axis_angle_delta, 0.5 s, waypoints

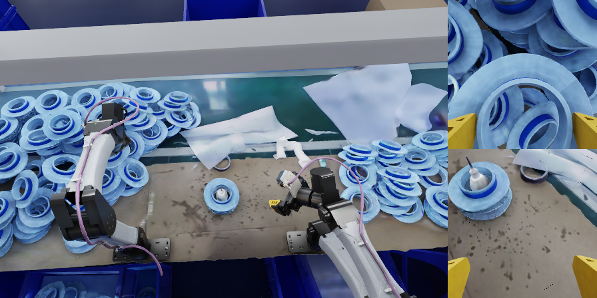R 156 -184 129, 44 65 -62, 82 -57 0, 89. L 324 413 189, 22 51 -83, 77 -62 -17, 78. Camera -117 0 956, 48 0 -88, -5 -100 -2

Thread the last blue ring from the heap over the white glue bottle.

right position: 0.0 0.0 0.0; rotation: 0.18 0.51 0.84 0.2; gripper: 8.9
left position: -0.4 -0.1 0.5; rotation: 0.79 0.47 0.41 0.6; gripper: 6.7
